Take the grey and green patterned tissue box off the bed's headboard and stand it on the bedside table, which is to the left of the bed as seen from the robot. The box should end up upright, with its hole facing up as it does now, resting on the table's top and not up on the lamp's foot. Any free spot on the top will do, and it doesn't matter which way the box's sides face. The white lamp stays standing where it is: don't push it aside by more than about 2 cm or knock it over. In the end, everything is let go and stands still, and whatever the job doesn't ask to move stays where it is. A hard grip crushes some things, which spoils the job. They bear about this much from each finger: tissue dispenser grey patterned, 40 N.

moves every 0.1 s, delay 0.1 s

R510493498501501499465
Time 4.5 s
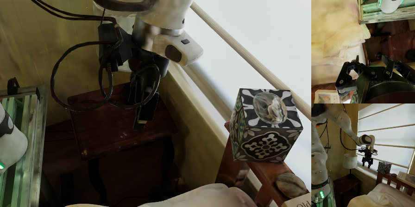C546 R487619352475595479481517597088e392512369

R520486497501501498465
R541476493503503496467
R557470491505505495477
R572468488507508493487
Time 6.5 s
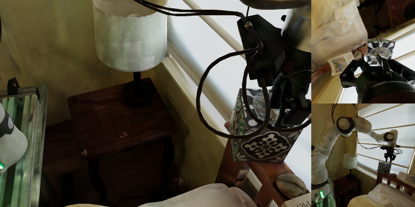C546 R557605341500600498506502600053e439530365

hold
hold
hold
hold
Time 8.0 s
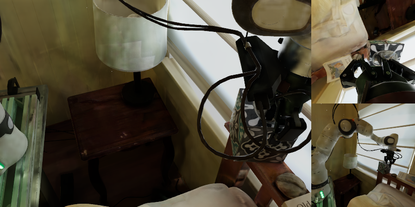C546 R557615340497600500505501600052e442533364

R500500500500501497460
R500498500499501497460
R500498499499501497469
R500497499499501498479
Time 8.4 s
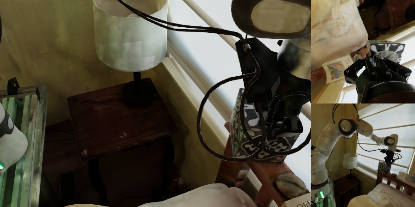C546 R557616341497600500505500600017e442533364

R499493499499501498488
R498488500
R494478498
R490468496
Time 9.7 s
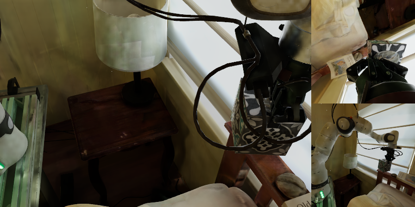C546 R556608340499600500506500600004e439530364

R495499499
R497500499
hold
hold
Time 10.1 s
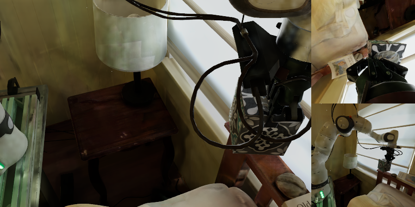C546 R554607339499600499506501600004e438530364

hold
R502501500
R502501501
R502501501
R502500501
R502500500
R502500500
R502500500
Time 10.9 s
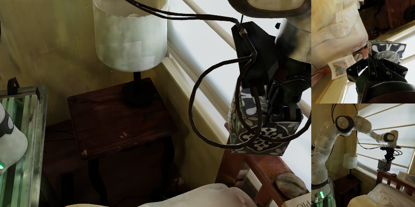C546 R554607340499600499506501600004e438529365

R502500500
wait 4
R491499504
R481497508
R464494519500499500497
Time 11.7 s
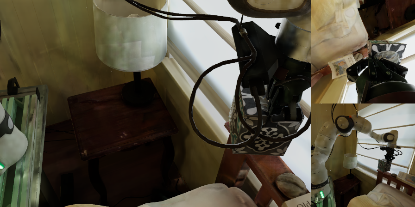C546 R554607340499600499506501600004e437529365

R448491528
R433491540501495500497
R423492547501493499497
R418499552501489499497
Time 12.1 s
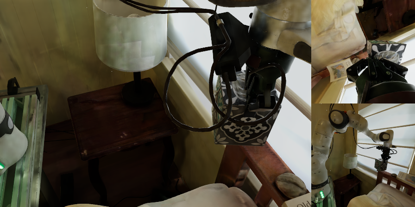C546 R543606347498600499504502600004e426522367

R417506554501487499497
R419516554501484499497
R422523553500482499497
R427531551500479498497
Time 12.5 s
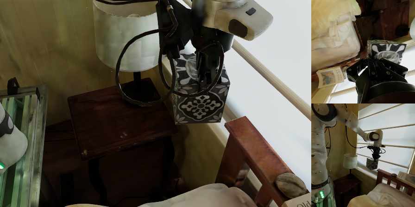C546 R521608364498600499491501600004e406514369

R432535549500476498497
R438541547501474498497
R442544545501474498497
R448548544501473498497
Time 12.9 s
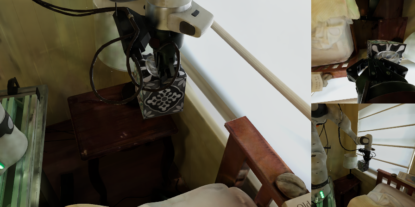C546 R502621380498600498470501595004e392512370

R452550543501473498497
R456552543501473499497
R459554543501474499497
R462555543501475499497
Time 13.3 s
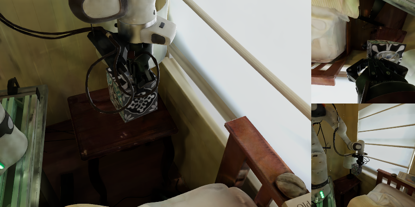C546 R486638394499600498446501584004e388512371

R466558543502476499497
R468561544502478500497
R470563545501480501497
R471564546501483501497
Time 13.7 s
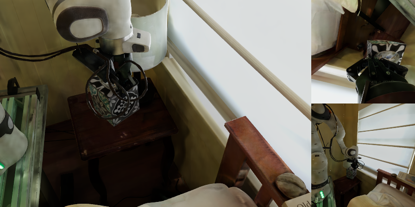C546 R471658409501600499427502568004e395512375

R472565548501486501497
R472567549501491501497
R471568550501494502497
R472572549501498502497
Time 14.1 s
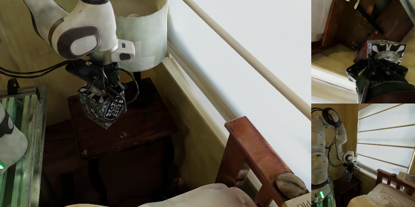C546 R462673420502600499419502558004e409516383

R476576546
R490577534
R501579522
R512572510
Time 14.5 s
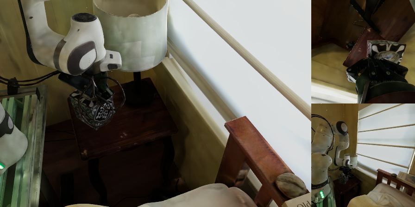C546 R449694433500600502418499557004e426528401

R518564502
R520551499
R520539499
R518525501
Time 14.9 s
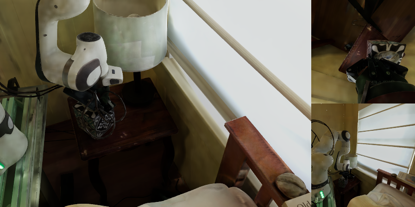C546 R450708433499600501418499557004e433540414

R516516502
R514509502
R512506502
R512505501
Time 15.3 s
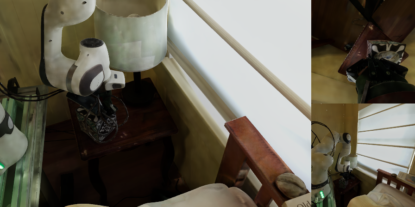C546 R451711433499600501418499557004e435544417

R511505500
R510505500
R507505499
R503504499
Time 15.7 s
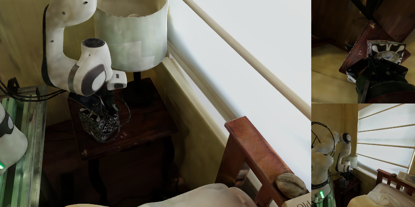C546 R453712434501600501418500557004e436545417

R500502499
R499502498
R499501498
R499501498
R499501498
R499501498
R499501498
R499501498
R499501498
R499501498
R499501498
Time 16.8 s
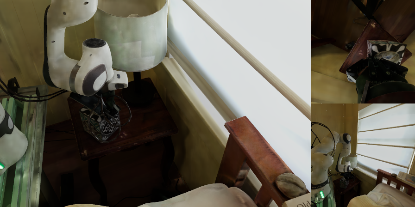C546 R454712434501600500418501558004e436545418

R499501498499499501540
R499500498499499501540
R499499499499499501540
R501497503501499500538
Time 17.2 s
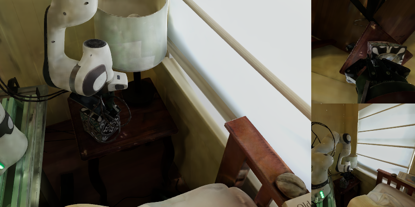C546 R453713432500600498418501558019e436546418

R502493505502499499529
R503490506502499499520
R503477506502499499511
R502464506
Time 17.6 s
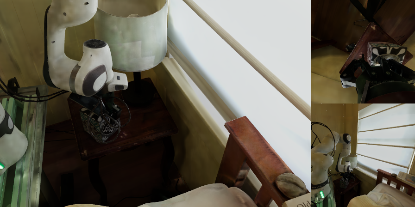C546 R453713432500600497418501558052e435545417

R503447503502499499535
R501434499502499500535
R500431492503499500533
R500432486503498500524
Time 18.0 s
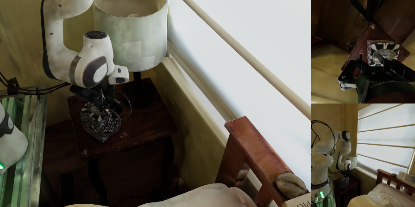C546 R455705434500600497419502559069e433538411

R499448485502498499515
R498464488502497499506
R496477494502497499500
R495485498502496499500
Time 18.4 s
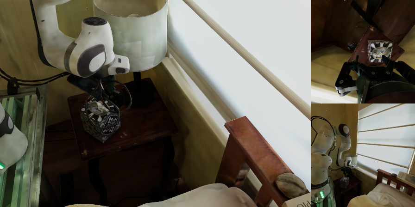C546 R456693430499600498420501560089e428528399

R496489499502496499500
R498489499502497498500
R500489500502497498500
R501491500
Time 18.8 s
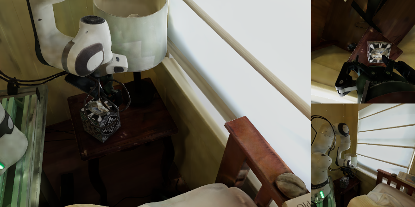C546 R454692430499600498419501558089e427526398

R502494500
R501498500
hold
R500502501
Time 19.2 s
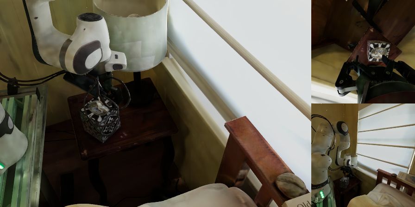C546 R454689430501600499418501557089e425525396

R501503501
R501503501
R501503501
R500503501
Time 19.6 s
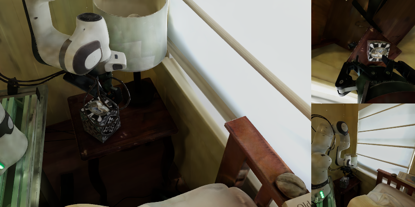C546 R454689430501600500418501557089e425524396

R500503501
R500503501
R500503501
R500502501
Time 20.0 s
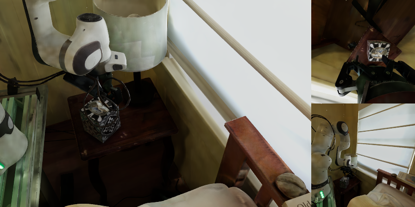C546 R454689430501600500418501557089e425525396

R501501501
R501501502
R502500502
R502500502
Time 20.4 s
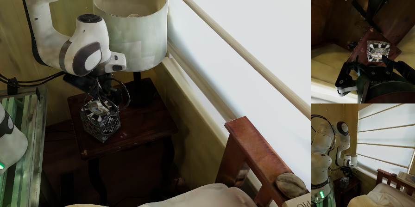C546 R454690430500600500418501557089e425525396

R502500501
hold
hold
hold
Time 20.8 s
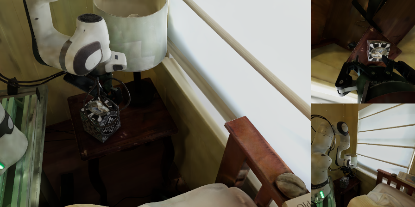C546 R455690430501600500418501557089e425525396

hold
hold
hold
hold
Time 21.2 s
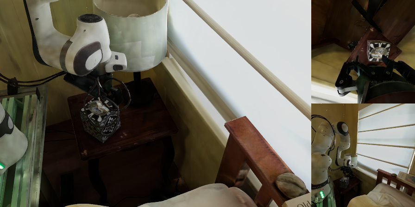C546 R455690430501600500418501557089e425525397

hold
hold
hold
hold
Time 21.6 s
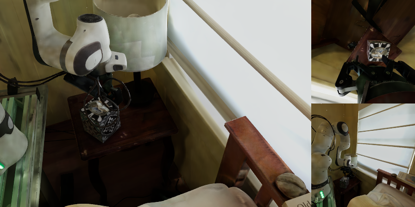C546 R455690430501600500418501557089e425525397

hold
hold
hold
hold
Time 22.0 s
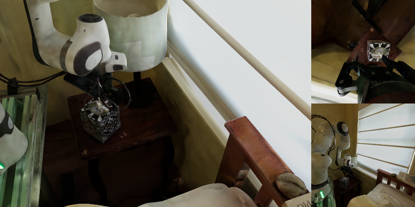C546 R455690430501600500418501557089e425525397

done
